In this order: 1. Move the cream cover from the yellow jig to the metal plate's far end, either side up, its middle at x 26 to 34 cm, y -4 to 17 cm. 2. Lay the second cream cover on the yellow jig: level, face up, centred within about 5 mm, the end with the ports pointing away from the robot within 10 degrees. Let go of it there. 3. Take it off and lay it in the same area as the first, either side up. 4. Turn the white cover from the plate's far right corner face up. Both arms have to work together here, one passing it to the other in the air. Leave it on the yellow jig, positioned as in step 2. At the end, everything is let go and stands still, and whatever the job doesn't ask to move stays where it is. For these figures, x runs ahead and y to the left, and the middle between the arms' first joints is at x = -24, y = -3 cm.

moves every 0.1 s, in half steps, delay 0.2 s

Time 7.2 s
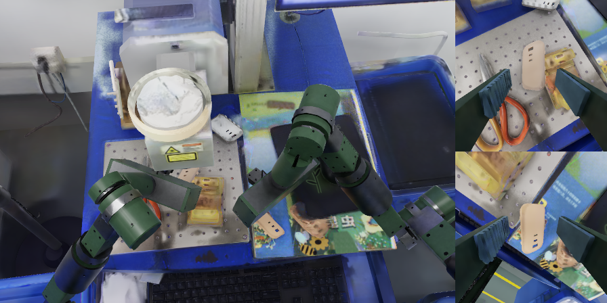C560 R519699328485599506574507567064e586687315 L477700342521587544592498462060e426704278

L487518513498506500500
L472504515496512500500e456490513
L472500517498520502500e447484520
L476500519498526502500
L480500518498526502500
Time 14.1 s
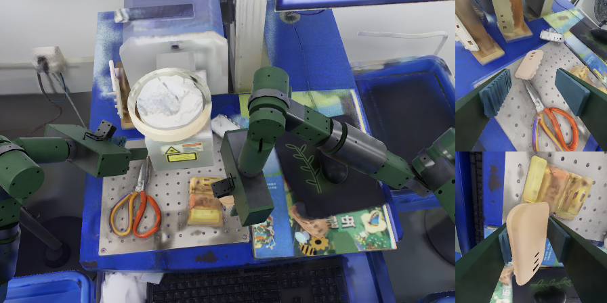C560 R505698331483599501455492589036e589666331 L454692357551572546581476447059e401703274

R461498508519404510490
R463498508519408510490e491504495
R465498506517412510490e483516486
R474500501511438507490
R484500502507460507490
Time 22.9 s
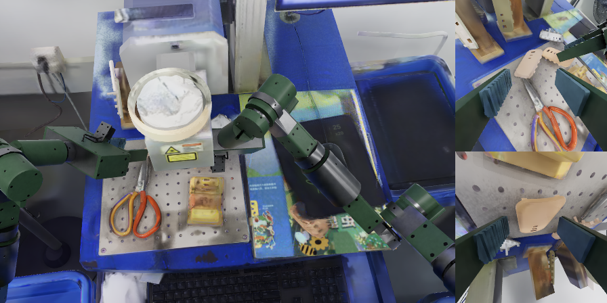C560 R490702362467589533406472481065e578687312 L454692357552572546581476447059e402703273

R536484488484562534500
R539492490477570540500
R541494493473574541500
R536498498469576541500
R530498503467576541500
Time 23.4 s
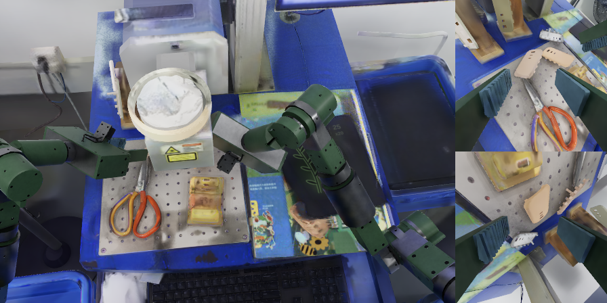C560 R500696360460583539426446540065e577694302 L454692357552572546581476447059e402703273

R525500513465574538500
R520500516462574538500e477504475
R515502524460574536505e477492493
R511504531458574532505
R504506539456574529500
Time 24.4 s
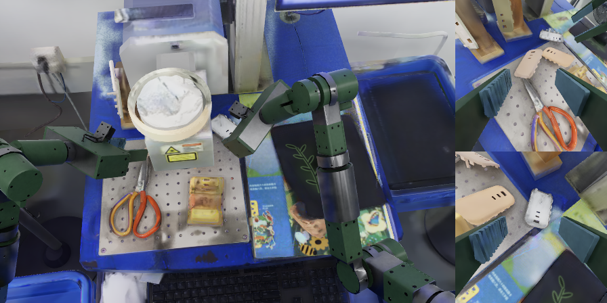C560 R507700376467589531566498575070e561689296 L454692357552572546581476447059e402703273

R497500512490514501500e517488530
R503498506
hold
hold
hold
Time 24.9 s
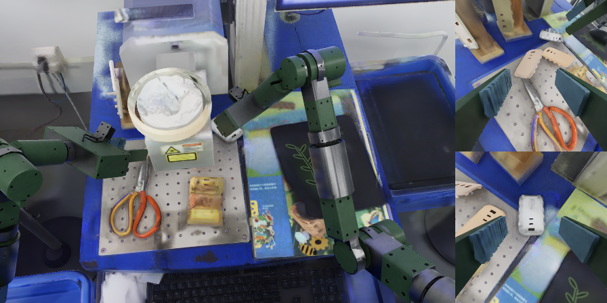C560 R506699380469591528575505566070e561685302 L454692357552572546581476447059e402703273

R496522502498500502500
R493542505496500504500
R493548505496500504500e528516505
R491546507496500504500e531514512
R495532506496500502495
R496518504498500502495
R498508502500500500473
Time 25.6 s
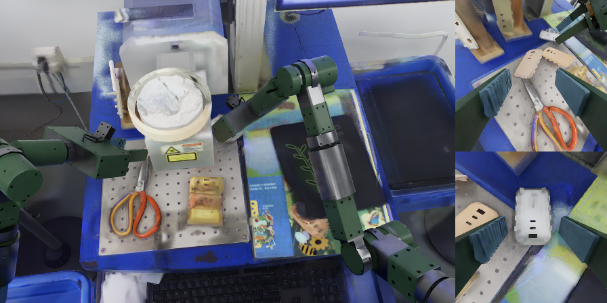C560 R504710381467591524575510565067e564687302 L454692357552572546581476447059e402703273

R500502500500500500474e511502507
R500500500500500500489e511502507
R502500500500500500489
R500500500500500500489
hold
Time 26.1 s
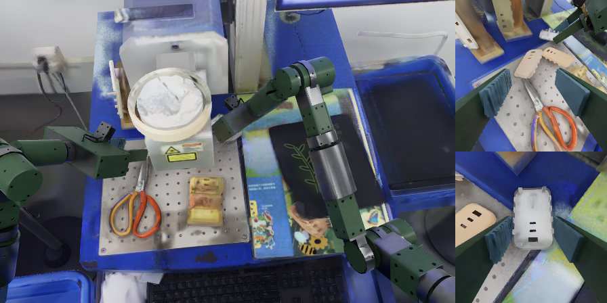C560 R503711382466591525575510566051e565687303 L454692357552572546581476447059e402703273

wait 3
R500478500
R500454500
R505448492488508513490
R506448485475514523490e513484526
R511452475455524539490e518490522
R517454470442532552490
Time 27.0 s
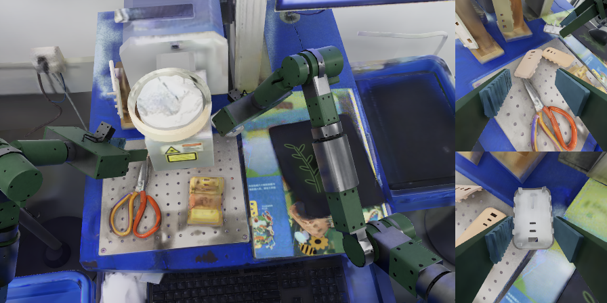C560 R503701379459590517577523560051e565684306 L454692357552572546581476447059e402703273

R516456464432536551490
R514456463424536546490
R510456465421532541490e509498505 L518492500512506497500
R510456467417532539490e512506501 L536486498527512495500
R511458471416528533490 L565478493541524491506
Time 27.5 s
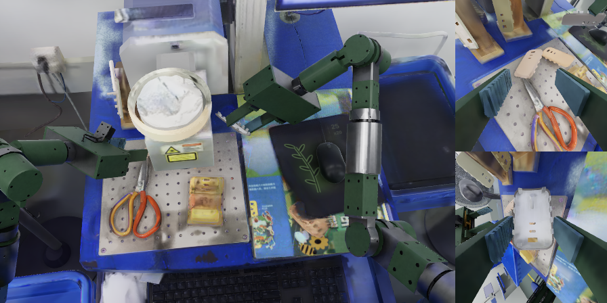C560 R507689369424563484564577496051e565682307 L456691358553570548580478444059e402705271

R509460473412524528490 L587468492554534488506
R503462474411518524490 L598460489552540482505
R501462474409514522490e500512486 L604454488551544480500
R498466478414508516490e506516487 L596456489541540476500
R496474483418502511490 L586458486531536473500
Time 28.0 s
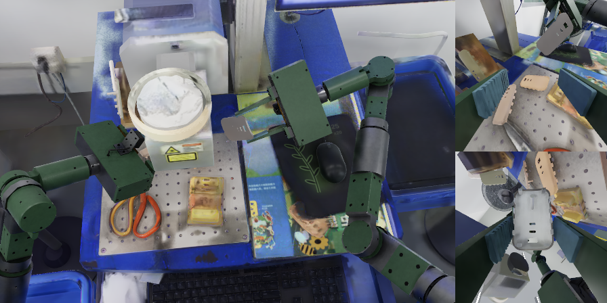C560 R509677362407518468536551422051e564682306 L479681356578536552554504416068e405710260

R495482489441500505490 L561468491520526480500
R495486491463498506490 L539478494512516487500
R498492498482500502490e513514495 L518490498507508495500
Re516516498 L504498500
hold
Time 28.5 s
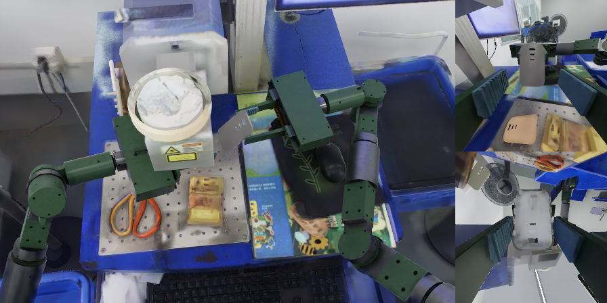C560 R508673359406495465534510407051e562684303 L494674353591515538536513408068e407711261

hold
hold
L519502508
L539504514498502500500
L548506518
L552508522
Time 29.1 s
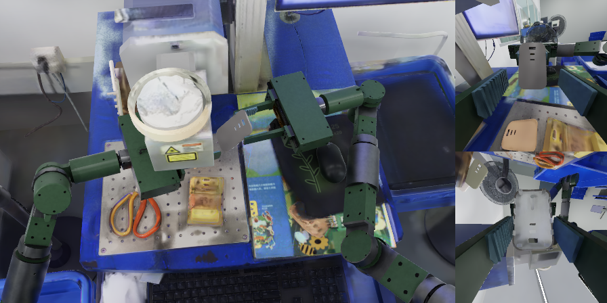C560 R508673359406495465534510407051e564685303 L498675355592516537535512407068e409710262

L539504514
L523500509
L512500503498500500472
L504500500498500500472
L500500500500500500487
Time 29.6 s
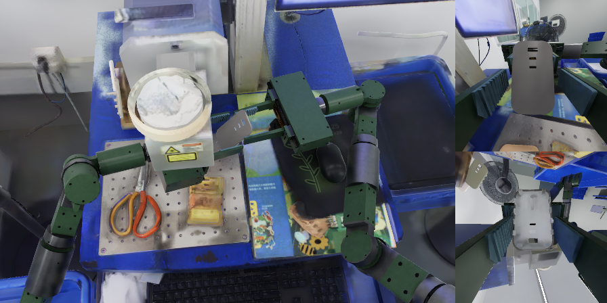C560 R508673359406495465534510407051e564685303 L507676358592516537535511407053e416710266

L500500500500500500489
L500500500500500500489
L500500500500500500489
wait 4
R500500500500500500515
R500500500500500500515
R500500500500500500505
hold
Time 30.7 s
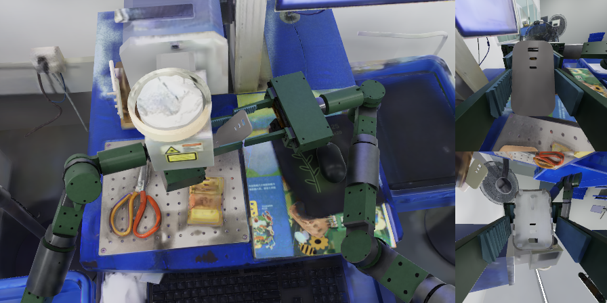C560 R508673359406495465534510407066e564685303 L507676358592516537535511407052e416710266

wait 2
R517500506
R535502512
R557498514 L503514488491494509490
R573492512e560520519 L505528476482488516490
R559492509e559522513 L504544464469474527490
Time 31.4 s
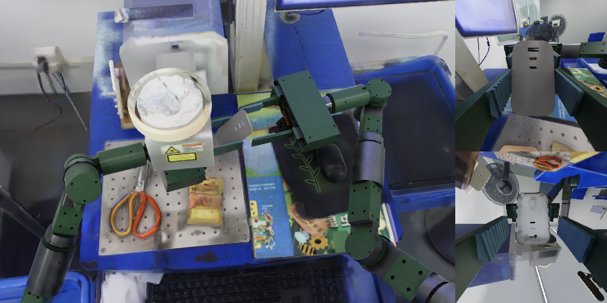C560 R515673361406496465534510407066e568686305 L507677358590520538537509408052e419710265

R544496505 L503558456458462536490
R520496500 L497550459460448534490
R506498501 L488544466462436532490
Re526514499 L479538475465426526490
Re530518497 L470530484467416524490e602476501
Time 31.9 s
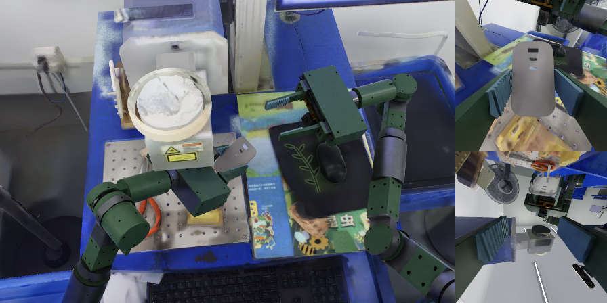C560 R525672362406496466534510406066e576688307 L506690348558559556572494431052e437711261

R502504500 L467522492473416521490e582468521
L462512502480420518490
L474506501485442510490
Re526514499 L482500502491462507490e523476529
Re524512499 L490500503496482504490e499488526
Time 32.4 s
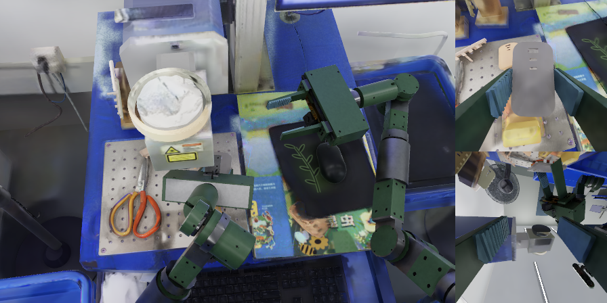C560 R525671362406496466533510406066e580690307 L497697346502579561600499498052e460705262

L498498504
hold
hold
hold
hold
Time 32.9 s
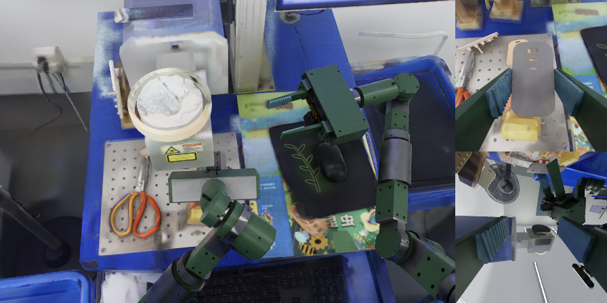C560 R525671362406496466534510406066e582691307 L496697346496580559600501506052e463702265

hold
hold
hold
L494500481494500499490
L486502464486500498490
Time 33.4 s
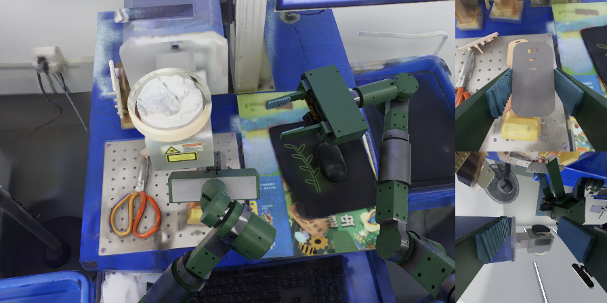C560 R525671362406496466534510406066e582691307 L496697346496580559600501506052e463702265

L483510458484500498490
L483516454482500498490e490504499
L489526473490500499490e478512498
L495534493
L498528498
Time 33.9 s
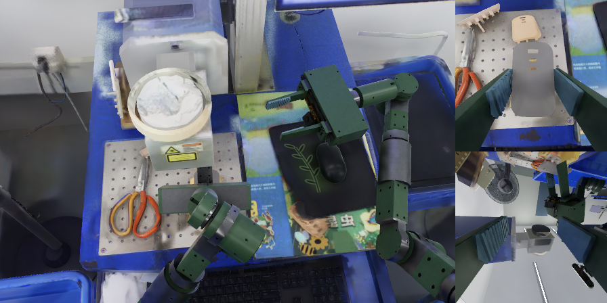C560 R525671362406496466534510406066e582691307 L492700337497587549600500506052e463703264

L500518498
L502508500
Le491500507
Le493500507
hold
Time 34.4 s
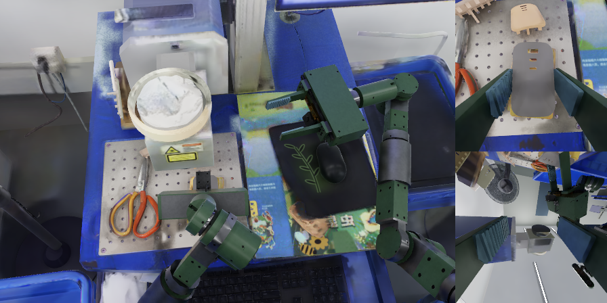C560 R525671362406496466534510406066e582691307 L492704336497587549600500506052e460705262

hold
hold
L500500500498500500514
L500500500498500500511
hold
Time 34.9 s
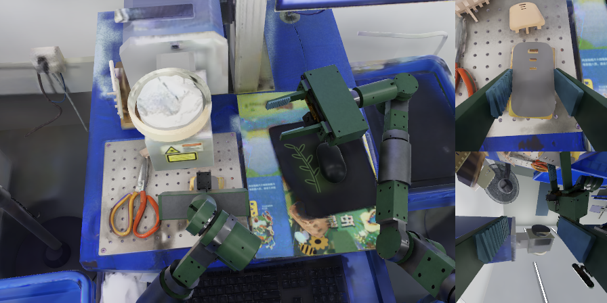C560 R525671362406496466534510406066e582691307 L492704336497587548600500506060e459705263

hold
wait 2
L500480500
L500460500
L488446501507500493500
L476440499512500485500
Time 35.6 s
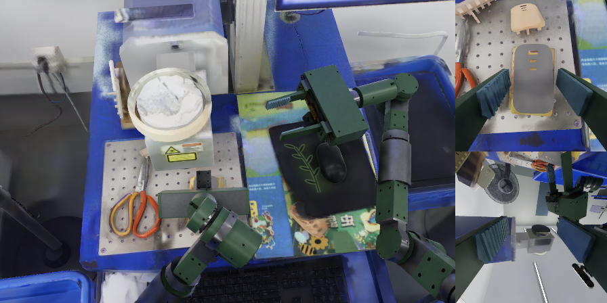C560 R525671362406496466534510406066e582691307 L492701336497588548600501506063e460704264

L474456497512500487500
L478470498509500489500e475504511
L488486499505500494500e481502512
L496496502
hold
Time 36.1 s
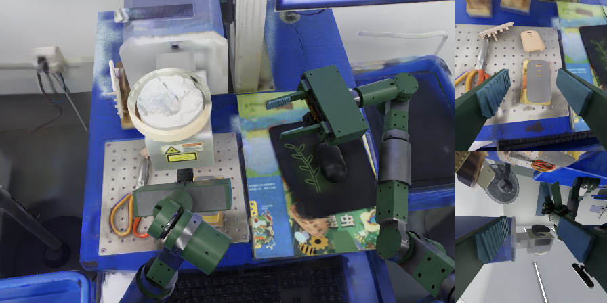C560 R525671362406496466534510406066e582691307 L486690336506583555599489506063e459703267

hold
hold
hold
hold
hold
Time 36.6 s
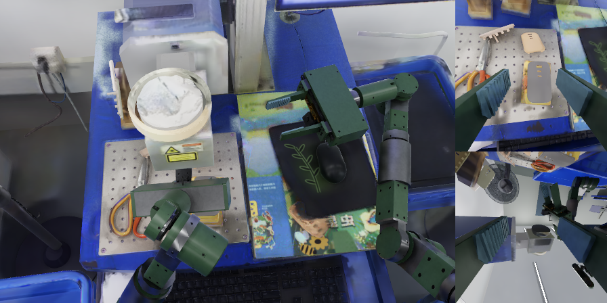C560 R525671362406496466534510406066e582691307 L486690336506583556599489505063e458703268

hold
hold
hold
hold
hold
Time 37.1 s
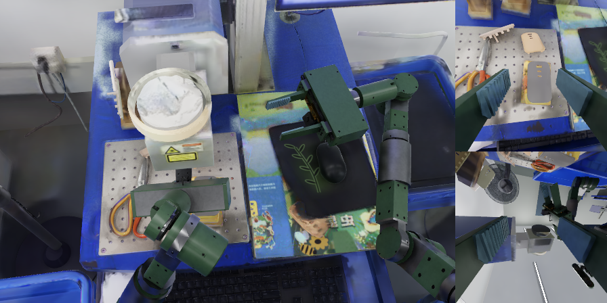C560 R525671362406496466534510406066e582691307 L486690336506583556599489505063e458703268

hold
hold
hold
hold
hold
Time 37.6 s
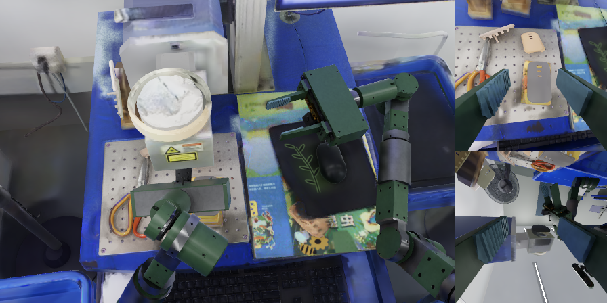C560 R525671362406496466534510406066e582691307 L486690336506583556599489505063e458703268

done
